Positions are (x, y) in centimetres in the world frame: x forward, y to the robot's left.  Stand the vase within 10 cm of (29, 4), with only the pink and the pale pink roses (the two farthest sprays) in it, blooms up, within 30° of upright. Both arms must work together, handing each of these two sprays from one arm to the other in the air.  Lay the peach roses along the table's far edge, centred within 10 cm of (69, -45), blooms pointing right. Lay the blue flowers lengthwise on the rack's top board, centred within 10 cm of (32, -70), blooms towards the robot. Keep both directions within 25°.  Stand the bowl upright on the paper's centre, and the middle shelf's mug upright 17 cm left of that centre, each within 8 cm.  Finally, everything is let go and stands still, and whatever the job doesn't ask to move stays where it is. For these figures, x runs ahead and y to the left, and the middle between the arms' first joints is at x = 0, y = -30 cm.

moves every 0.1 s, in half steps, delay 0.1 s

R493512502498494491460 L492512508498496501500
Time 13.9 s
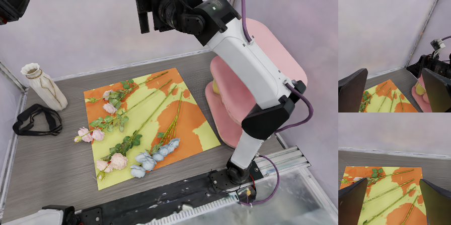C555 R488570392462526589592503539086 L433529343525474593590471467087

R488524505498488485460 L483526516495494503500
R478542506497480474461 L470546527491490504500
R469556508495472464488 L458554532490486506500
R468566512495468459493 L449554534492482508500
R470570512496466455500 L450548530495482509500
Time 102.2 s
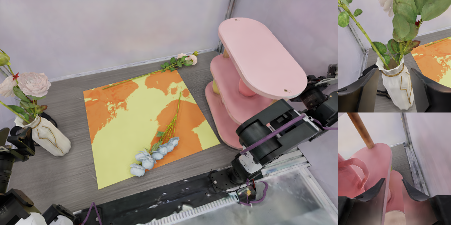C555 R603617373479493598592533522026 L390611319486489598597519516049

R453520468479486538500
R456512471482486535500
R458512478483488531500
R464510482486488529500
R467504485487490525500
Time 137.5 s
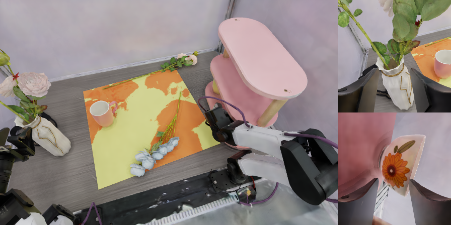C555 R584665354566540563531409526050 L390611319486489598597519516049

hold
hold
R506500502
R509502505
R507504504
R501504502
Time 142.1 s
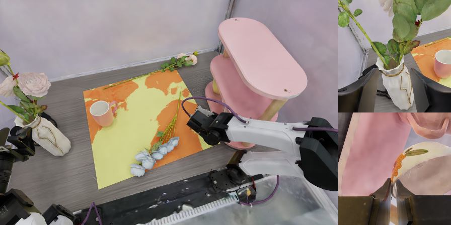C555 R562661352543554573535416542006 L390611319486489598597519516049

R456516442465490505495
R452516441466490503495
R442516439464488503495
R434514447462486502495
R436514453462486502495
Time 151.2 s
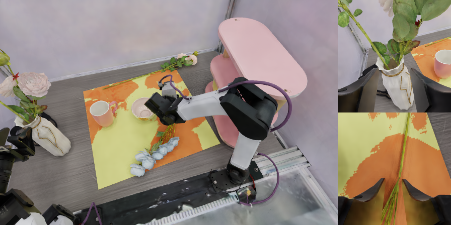C555 R503670377510556582598482500028 L390611319486489598597519516049

R535474524532536519500
R535476522530534519500
R535476522529534516500
R536480520529532516500
R532478519526528511500
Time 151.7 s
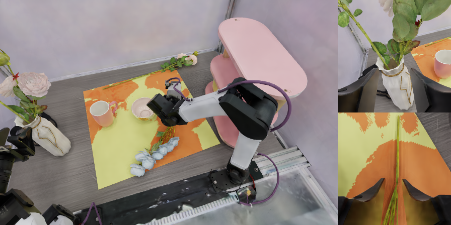C555 R506669380516550585599492486028 L390611319486489598597519516049

R529480514521522508500
R524478511518518503500
R523480508516516500500
R523482508515516500500
R523482506515514500500
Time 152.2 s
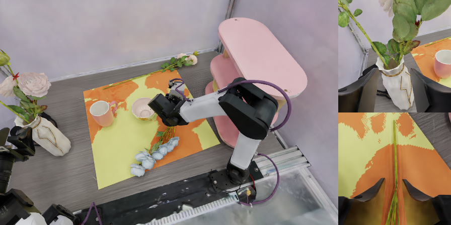C555 R508669381518547586598498480028 L390611319486489598597519516049

R521484506513512497500
R517486505511510497500
R511484505509508498500
R505488504506504500500
R499492502
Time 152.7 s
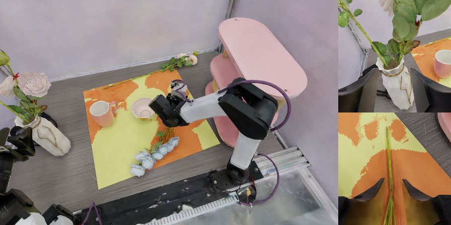C555 R510667382523542588597498475028 L390611319486489598597519516049

R498494501
R496496499
R496498499
R496498499
hold
R496498499
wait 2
R495516503
R493530504
R493538504
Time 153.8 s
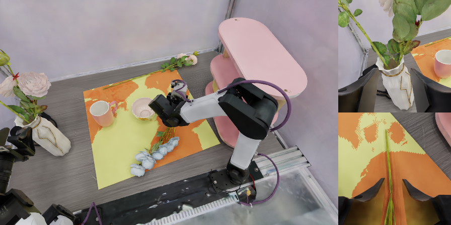C555 R510667382524540588597499474028 L390611319486489598597519516049

R496550501
R498556499493496494500
R499552498493496494500
R499548498495496495500
R499542498495496496500
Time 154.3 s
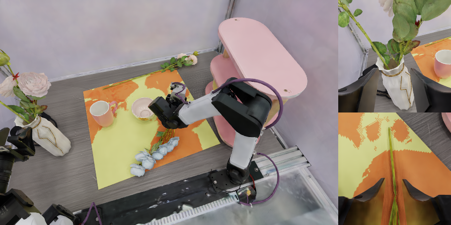C555 R509670383523540589597501474028 L390611319486489598597519516049

R499544496493496494500
R501544496493496494500
R501546496493496494500
R502544494493498494500
R502538494493498494500
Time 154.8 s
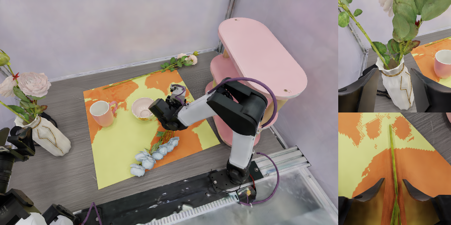C555 R509673383523539589597502475028 L390611319486489598597519516049

R502532494493498494500
R501528496493498496500
R503528497493498496500
R504528495493498496500
R502524494495498496500
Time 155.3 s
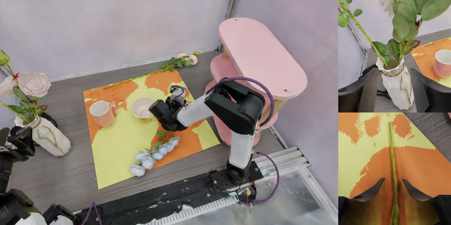C555 R509675383523540589597501475028 L390611319486489598597519516049

R501518496
R501510498
R501504498
hold
hold
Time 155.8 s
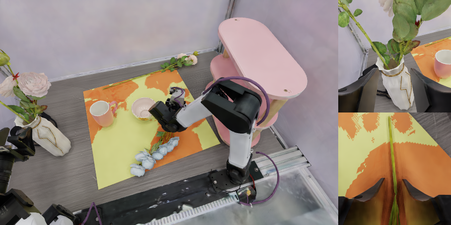C555 R509677383523541588597499475028 L390611319486489598597519516049

R501504498498500499472
R501506498498500499472
R502504499499500498483
R502504499
R502504499
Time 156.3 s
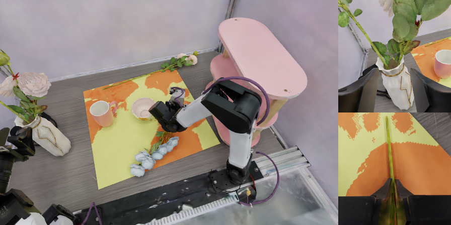C555 R509677383522541588597500476005 L390611319486489598597519516049

R502504499
R504488499
R504470501
R503450503
R503430503
R500418506
R494410513505500505496
R492426514506500508496
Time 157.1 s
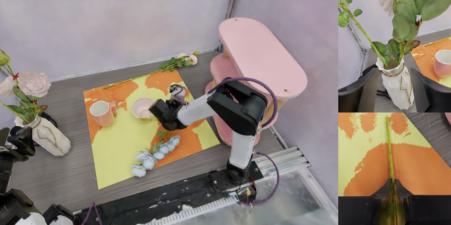C555 R510673382524543587597495476005 L390611319486489598597519516049

R492444512505500505496
R493458511505500505497
R491460510505500505497
R490458514506500508497
R488458513508500508497
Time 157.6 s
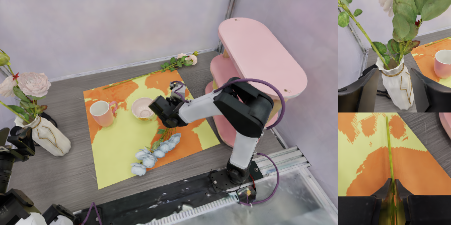C555 R511671382524544587597494476005 L390611319486489598597519516049

R488460513508500508497
R492470508506500508497
R496484505
hold
hold
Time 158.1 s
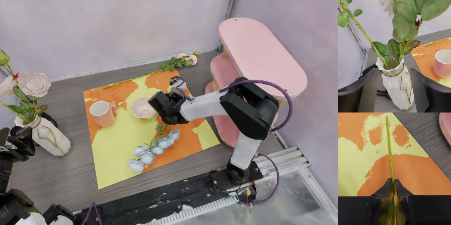C555 R509665384522542588597499476005 L390611319486489598597519516049

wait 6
R504476509
R508448517498498499497
R515404529
R520370534498494499497
R526356534496490499497
R531362529493486494497
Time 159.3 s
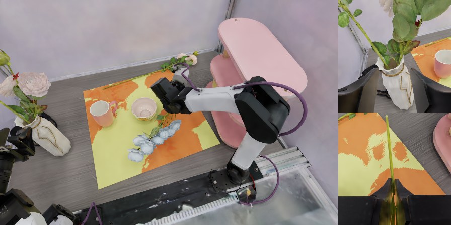C555 R511650390522541589597503475005 L390611319486489598597519516049

R535374522490484491497
R536382518489482489497
R538384514489480489497
R538380512491480489497
R541378511492480492497
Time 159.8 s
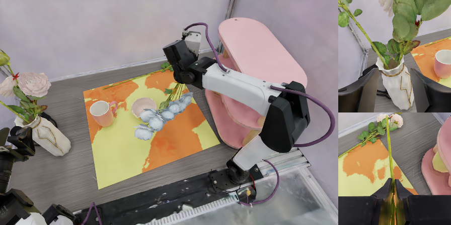C555 R518621397517540590598504480004 L390611319486489598597519516049

R541378511494478492497
R545382508494478492497
R548384507496476493497
R554392508496474493497
R558404514494474492497
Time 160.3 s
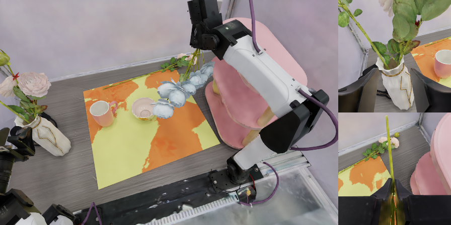C555 R529591402510536593599505487004 L390611319486489598597519516049

R560444525490474491497
R553482535486474490497
R547514540482474491497
R520526532481476493497
R522526535486476496497
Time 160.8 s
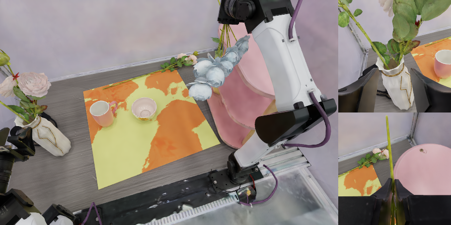C555 R546576406505536593600503493004 L390611319486489598597519516049

R529530537488476497497
R546530544490476499497
R560534546492476498497
R549534540496472501497
R536530535498470501497
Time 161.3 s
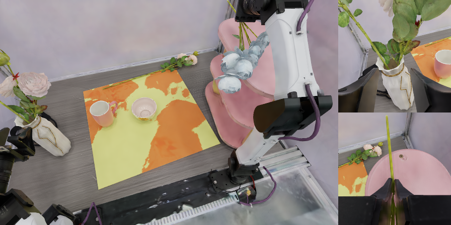C555 R560579411501542591600501498004 L390611319486489598597519516049

R510526530499474502497
R504526532499474502497
R501530534499474502497
R508532533499476502497
R514532533499480502497
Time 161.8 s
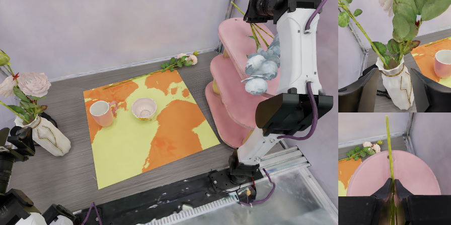C555 R567581413492542590600501508004 L390611319486489598597519516049

R506530531499482502497
R498526531499482502497
R498528529499484502497
R500530529499484502497
R503532528499484502497
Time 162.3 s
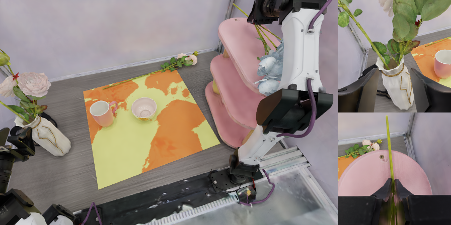C555 R570583414487542590599501514004 L390611319486489598597519516049

R501532527499486502497
R497530526499488502497
R493526525499490504497
R491522525499490504497
R492520523499492504497
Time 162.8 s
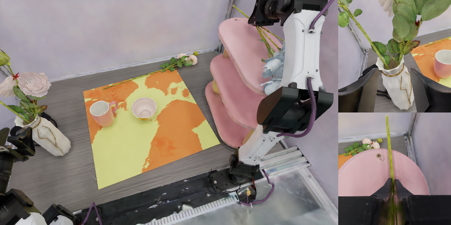C555 R571584414484542589599502517004 L390611319486489598597519516049

R494520523499492502497
R494520523499494502497
R495518519499494502497
R496514514
R496506505
